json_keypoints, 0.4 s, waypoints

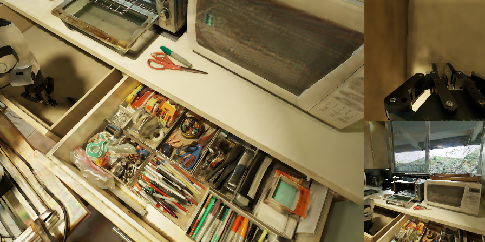R 290 197 49, -20 1 -98, 96 20 -20, 23. Camera 312 -543 757, 34 29 -89, 64 -77 0
{"arm": {"points": [314.3, 195.7, 166.1, 269.3, 193.1, 52.8, 310.1, 201.6, 44.4]}}

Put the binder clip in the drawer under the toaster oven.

{"arm": {"points": [314.7, 196.3, 186.9, 259.3, 191.2, 75.9, 320.3, 203.8, 63.1]}}
